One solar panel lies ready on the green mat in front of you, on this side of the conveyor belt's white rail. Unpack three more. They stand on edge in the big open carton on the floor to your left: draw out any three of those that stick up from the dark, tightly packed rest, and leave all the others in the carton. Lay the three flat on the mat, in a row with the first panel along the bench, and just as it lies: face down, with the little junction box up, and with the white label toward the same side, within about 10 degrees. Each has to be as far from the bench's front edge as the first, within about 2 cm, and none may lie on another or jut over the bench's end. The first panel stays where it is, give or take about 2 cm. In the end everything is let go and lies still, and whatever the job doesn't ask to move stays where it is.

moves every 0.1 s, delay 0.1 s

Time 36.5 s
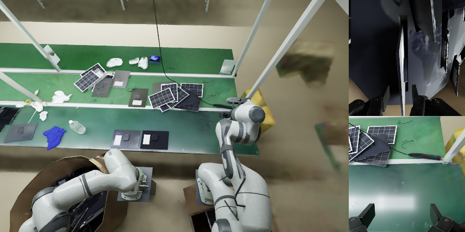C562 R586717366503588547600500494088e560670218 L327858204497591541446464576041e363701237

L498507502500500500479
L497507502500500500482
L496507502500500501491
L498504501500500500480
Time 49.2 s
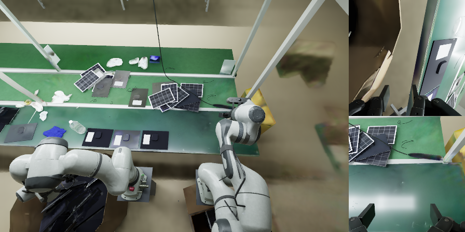C562 R586717366503588547600500494088e560670218 L316802306529571564488436576041e372662282

L493506467496494501500
L493506468496494501500
L493506467496493501500
L493507467496493501500
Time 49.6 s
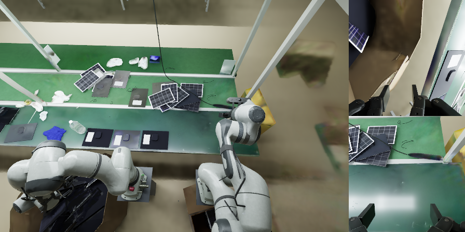C562 R586717366503588547600500494088e560670218 L313804292521575562482441578041e372662279

L493506467496493501500
L492506468496493501500
L492506468496493501500
L493507467496493501500
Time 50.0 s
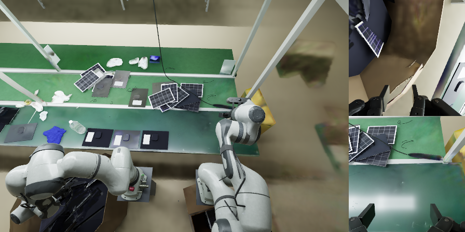C562 R586717366503588547600500494088e560670218 L310807277514580559474445580041e371663275

L492507467496493501500
L492506468496493501500
L492506467496493501500
L492507467496493502500
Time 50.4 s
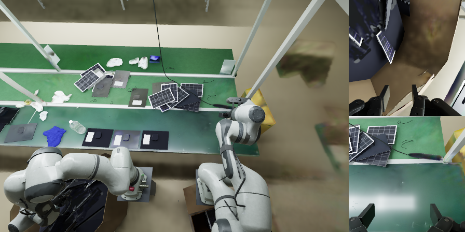C562 R586717366503588547600500494088e560670218 L308809263507583555467450580041e370665272

L493507467496493502500
L493508468496493501500
L492507467496493501500
L491508467496493501500
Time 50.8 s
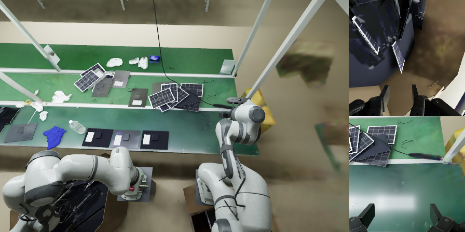C562 R586717366503588547600500494088e560670218 L305812249499587550459455579041e368667269

L492508467496493502500
L493509468496493502500
L493509468496493501500
L492509468496493501500
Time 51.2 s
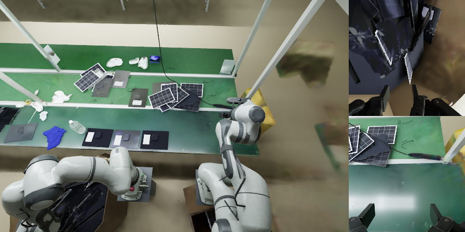C562 R586717366503588547600500494088e560670218 L303815235493590543452459577041e366671266

L491509467496493501500
L492510468496493502500
L492512468496493501500
L491513468496493502500
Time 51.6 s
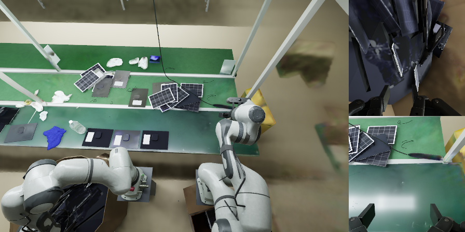C562 R586717366503588547600500494088e560670218 L300819221487592536445463574041e364675262

L491512469496493501500
L492514469496492502500
L491515469496492501500
L491516470496493502500
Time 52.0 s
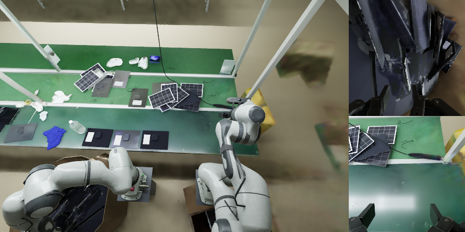C562 R586717366503588547600500494088e560670218 L297825207482594529437466570041e361681258

L491519472495493501500
L491520473495492502500
L491521477496492501500
L493514485498495501500
